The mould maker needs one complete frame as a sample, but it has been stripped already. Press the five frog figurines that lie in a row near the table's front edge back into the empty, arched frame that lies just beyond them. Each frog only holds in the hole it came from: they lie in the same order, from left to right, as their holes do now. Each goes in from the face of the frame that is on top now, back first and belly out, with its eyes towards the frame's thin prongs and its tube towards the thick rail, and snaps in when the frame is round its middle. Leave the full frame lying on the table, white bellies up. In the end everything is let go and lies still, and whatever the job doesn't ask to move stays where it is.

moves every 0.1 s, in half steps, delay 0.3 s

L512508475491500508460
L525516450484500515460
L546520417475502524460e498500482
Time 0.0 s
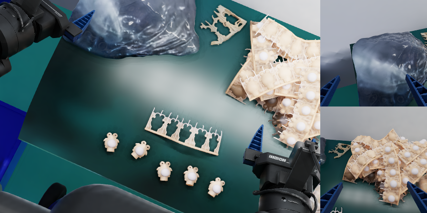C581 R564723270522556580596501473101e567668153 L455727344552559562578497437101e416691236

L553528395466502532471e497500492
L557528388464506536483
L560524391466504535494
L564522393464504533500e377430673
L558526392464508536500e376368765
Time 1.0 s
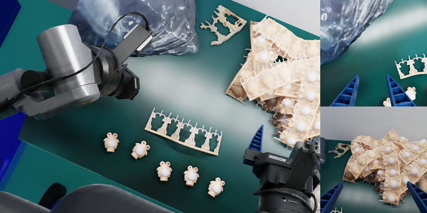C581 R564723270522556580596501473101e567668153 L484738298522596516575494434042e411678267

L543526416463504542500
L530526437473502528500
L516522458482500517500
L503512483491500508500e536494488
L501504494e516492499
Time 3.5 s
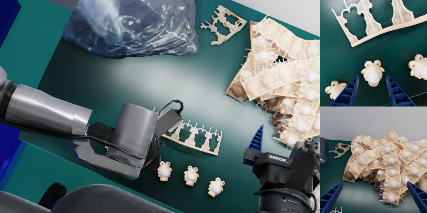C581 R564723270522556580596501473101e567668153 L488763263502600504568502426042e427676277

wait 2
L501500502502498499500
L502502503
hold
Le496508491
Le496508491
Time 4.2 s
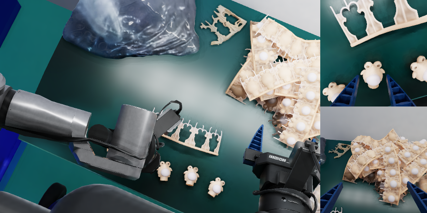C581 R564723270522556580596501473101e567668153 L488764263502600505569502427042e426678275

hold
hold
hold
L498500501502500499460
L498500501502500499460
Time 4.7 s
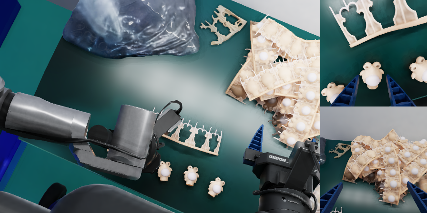C581 R564723270522556580596501473101e567668153 L488764263502600505569502428042e426678274

L499500498500500500473
L500500500500500500478
L500500500500500500478
L500500500500500500478
L503476505498498497490
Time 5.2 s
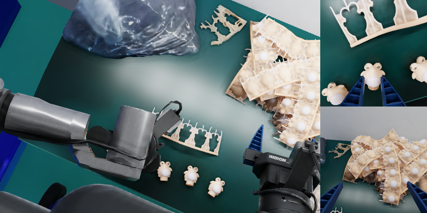C581 R564723270522556580596501473101e567668153 L488764263503600505569502428023e424678274

L508454509496494493490
L533448538480476470490
L554450560466460448490e412490491
L551476574462454451490e429504473
L551504559457458454490
L536520541471472471490
L521526524485482488490
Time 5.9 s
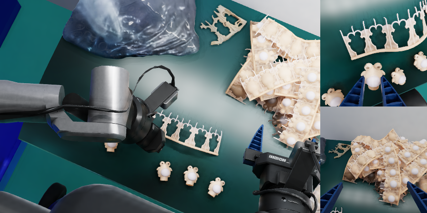C581 R564723270522556580596501473101e567668153 L495754270524597493576477440023e415676275

L517514501491494494490
L506504501
hold
hold
hold
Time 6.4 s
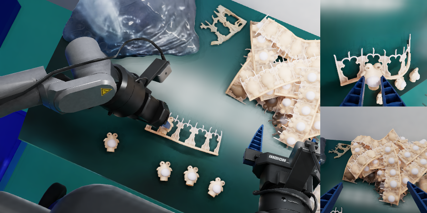C581 R564723270522556580596501473101e567668153 L503758278548585479578448465022e412678271

L511512495503502501490
L519524492507504503490
L516522492506504501490
L509516496
L504514499
L505510497
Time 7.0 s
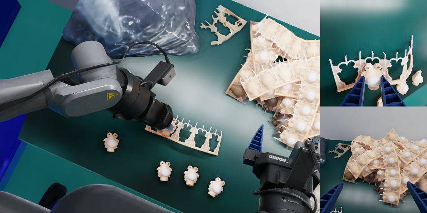C581 R564723270522556580596501473101e567668153 L506761277547586481578449463022e415679270

L505508497
L505508497
L503506501
hold
L501496502
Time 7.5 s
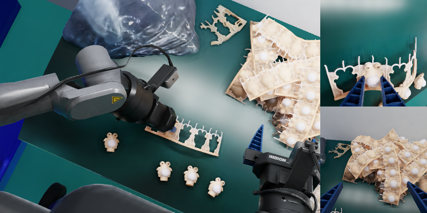C581 R564723270522556580596501473101e567668153 L507763276547586481578449463022e417680270

L499490503
L499492503
L498498501
L498498501
hold
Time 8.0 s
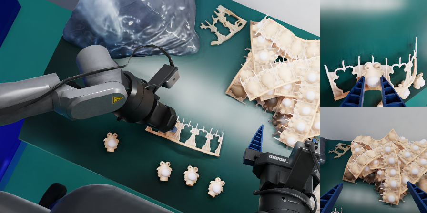C581 R564723270522556580596501473101e567668153 L507763276547586481577449463022e417680270

hold
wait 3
L500500500500500500514
L500500500500500500508
L500500500500500500505
hold
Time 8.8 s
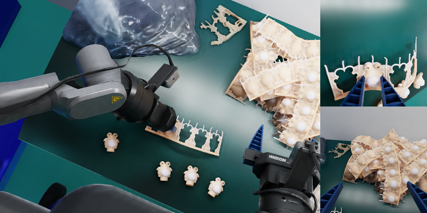C581 R564723270522556580596501473101e567668153 L507762277547586481578449463023e417680270

hold
hold
L489480505
L478458507
L479460494518534502500
L487470477534568504500
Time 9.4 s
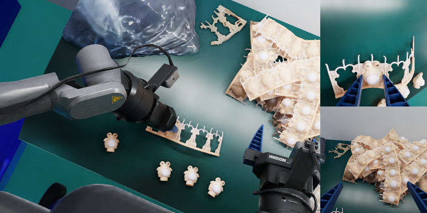C581 R564723270522556580596501473101e567668153 L507762277547586481578449463030e417679271

L499478469539588505500
L501484468541596504500
L505488463537600505500e552484528
L505490461532600505500e562484524
L508492461525600505500
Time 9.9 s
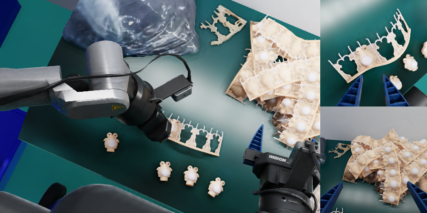C581 R564723270522556580596501473101e567668153 L503754273535592482548466419030e418674278

L506494462523602506500
L506498462517604508500
L505500461513604508500
L506502465508602509500
L505504463504604509500e592458504
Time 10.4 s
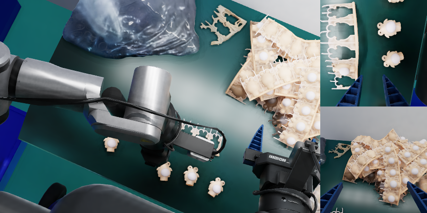C581 R564723270522556580596501473101e567668153 L503752265515597484469489406030e432669284

L503506469499598510500e587458497
L503508476498592508500
L502510482497560507500
L500512486496534505500
L498510494498516501500e521486498
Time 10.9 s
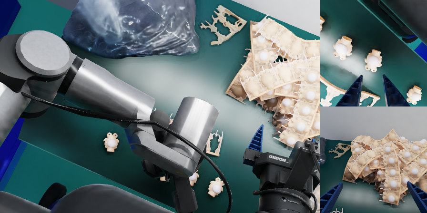C581 R564723270522556580596501473101e567668153 L504753254490598486403488480030e455661285

L499504496e514484503
hold
hold
hold
hold
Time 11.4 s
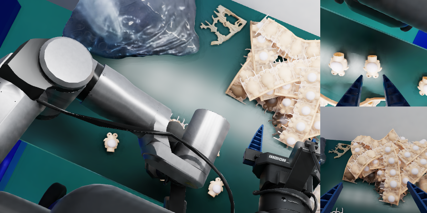C581 R564723270522556580596501473101e567668153 L504755252485598487401485503030e462658283

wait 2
L497518499497500502510
L496536501495500503510
L494542499498498504507
L494540494
Re500500500 L495522496e499514488
L496514498
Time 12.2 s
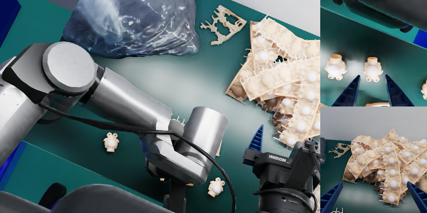C581 R564723270522556580596501473101e567668153 L504758253484598486401484504038e462660281

Re500500500 L499508498e498510494
L499512498
L499508498
hold
hold
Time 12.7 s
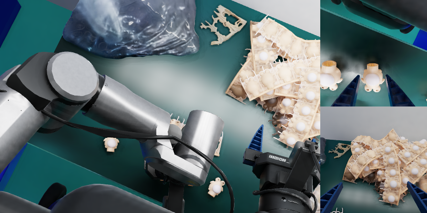C581 R564723270522556580596501473101e567668153 L503764252483597485401483503039e462663279

hold
L500500500500502500461
L500500500500502500461
L500500500500500500474
L498500501500500500477
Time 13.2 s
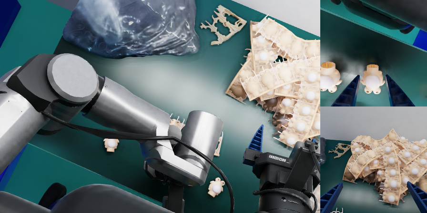C581 R564723270522556580596501473101e567668153 L503765252483597485401483503033e462664278

L498500501500500500477
L500500500500500500477
L505476511498502497490
L510454519496504493490
L524436551487516477490
L533428572479530461490
L534446591481532450490
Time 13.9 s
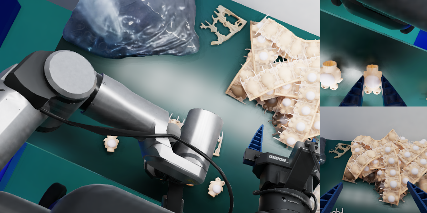C581 R564723270522556580596501473101e567668153 L503763252484597484401484505024e462663279

L536466587480534444490
L521496558485522462490
L517516537492508477490
L509514511495502489490
L501504502
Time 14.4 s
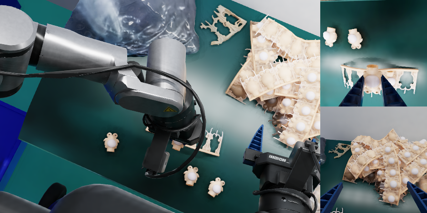C581 R564723270522556580596501473101e567668153 L511750269512594469408522532024e443656292

L503498498
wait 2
L507510500
L512524499503500501490
L509524496
L504518495
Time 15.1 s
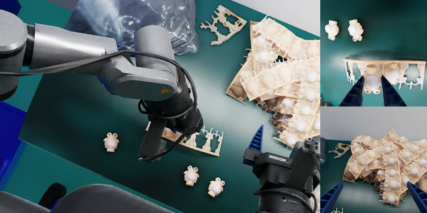C581 R564723270522556580596501473101e567668153 L513752273520592465412532534024e440658291

L502514499
L502512499
L503510501
L503510498
L502506496
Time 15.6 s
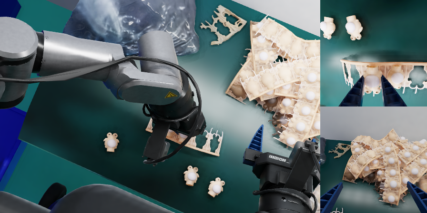C581 R564723270522556580596501473101e567668153 L515757273520592466412532534024e443660289

hold
L499496498
L499490498
L500492500
L499496503
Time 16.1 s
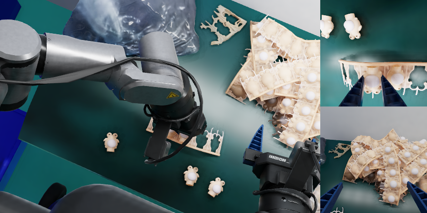C581 R564723270522556580596501473101e567668153 L515758273520592466412532535024e444661289

hold
hold
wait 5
R486514486493502507460 L500500500500500500514
R473528470486504514460 L500500500500500500508
R454544452477504523460 L493478507500500500505
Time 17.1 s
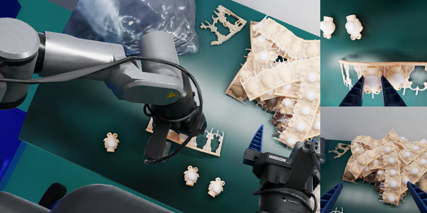C581 R564723270522556580596501473101e567668153 L515757273520592466412532535024e443660289

R443554439471506529473 L488456515
R436556437469508530485 L454450533507498496500
R436556437468510531495 L421454540513498491500
R436556437465510530500 L393468545517496489500
R439556440464512529500 L384476539518496488500
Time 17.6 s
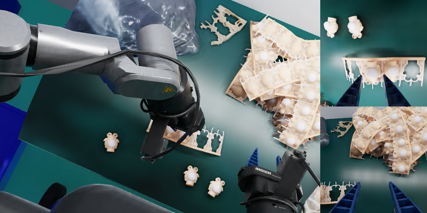C581 R554734258513574566594513467043e567667153 L513751275521592467412532534032e438657292

R443558447466514528500 L376484537517496489500e359468479
R447556453466512528500 L377486536517496489500e363466464
R466544470476508518500 L386488535515496490500
R483532489487506509500 L393488530513496491500
R489518495492504506500 L420490524510496493500
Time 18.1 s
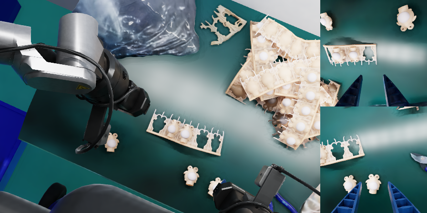C581 R538749242496592538584524451040e566671157 L485743287531593483414536537032e407646293

R496506501 L445492515508498497500
L476496507
L491500501
hold
hold
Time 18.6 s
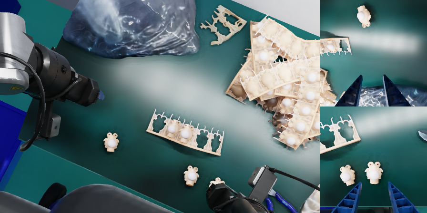C581 R534755239490595529580525445040e565673161 L465740293537592493415537538032e387636285

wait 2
R496518501504500502500
R491538504507500507500
R491544501503500505500
R495540503
R494528509
R497518509
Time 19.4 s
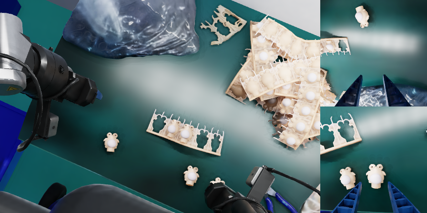C581 R533758240488594532579529446040e565674160 L465740293538592493416537538032e386636285

R499508506
hold
hold
hold
R501500502503498501460
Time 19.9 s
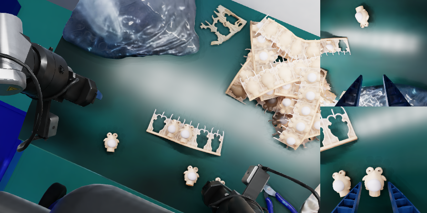C581 R532765241487594532579529445040e562676162 L465740293538592493416537539032e386636285

R501500502503500501460
R502500496500500500475
R501500497500500500476
R500500500500500500476
R500500500500500500476
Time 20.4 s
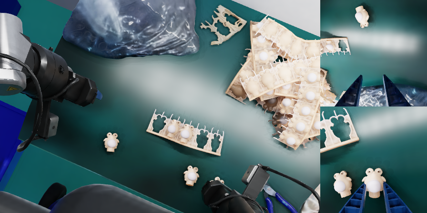C581 R532765241487594533579530446025e563675162 L465740293538592493416537539032e386636285

R506476506502496503490
R514452510503492508490
R528450556508476516490
R535458597514462524490
R544480617520464523478
R534504612520468523478
R515520577513480516478
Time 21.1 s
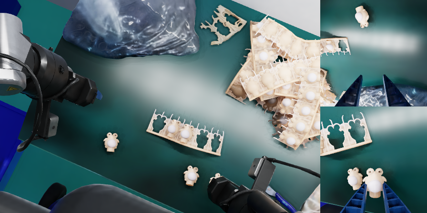C581 R533757246471590532581541458022e571671166 L465740293538592493416537539032e386636285

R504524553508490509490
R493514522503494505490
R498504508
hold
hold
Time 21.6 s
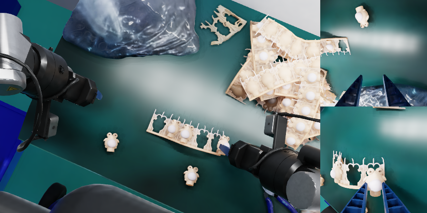C581 R537759265451580534580557482011e578670185 L465740293538592493416537539032e386636285

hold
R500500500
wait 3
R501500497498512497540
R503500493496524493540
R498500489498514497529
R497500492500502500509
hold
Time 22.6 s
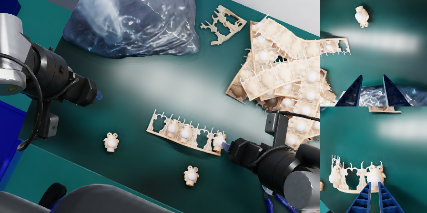C581 R538759266455581536580555476021e578671185 L465740293538592493416537539032e386636285

hold
hold
R497510502503502501500
R491518508
R489518505501502502500
R492512506
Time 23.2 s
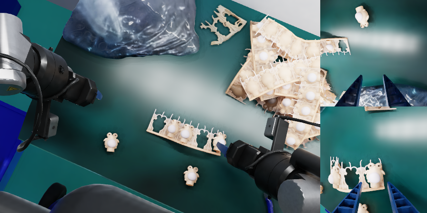C581 R537759266457582538579555473039e578671183 L465740293538592493416537539032e386636285

R493512507
R493514507
R494508506
R498502504
hold
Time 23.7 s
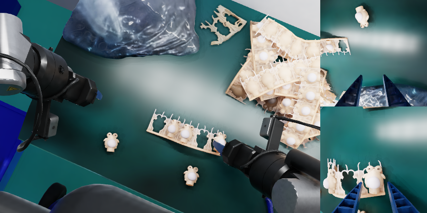C581 R535763267457581539579555472039e575673184 L465740293538592493416537539032e386636285

hold
R498500504
R498500504
hold
hold
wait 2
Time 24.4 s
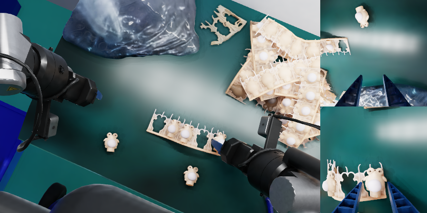C581 R535764267456581539579555473039e575674185 L465740293538592493416537539032e386636285

R499500503498500501461
R501500502498500501461
R500500500500500500475
R499502498499500498475
R499500498500500500475
R501494497
R506490498
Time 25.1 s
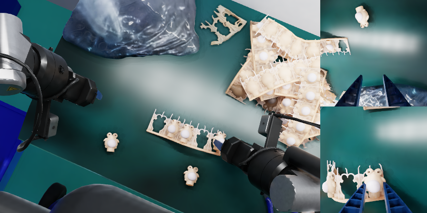C581 R535764268457581539579555472025e575674185 L465740293538592493416537539032e386636285

R507484496504486502490
R503478491507472507490
R509488496504484502490
R511498502
R504500502
